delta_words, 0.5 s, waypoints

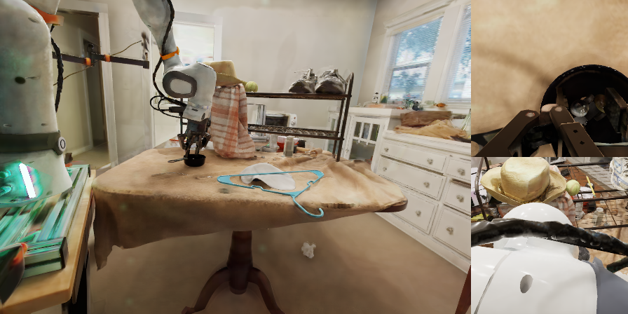R -166 209 861, -17 96 21, 78 0 62, 35. Camera 256, 1 24 97, 100 -6 0

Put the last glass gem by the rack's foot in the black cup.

R left 11 up 35 away 10 ccw 2 tipright 1 close 1
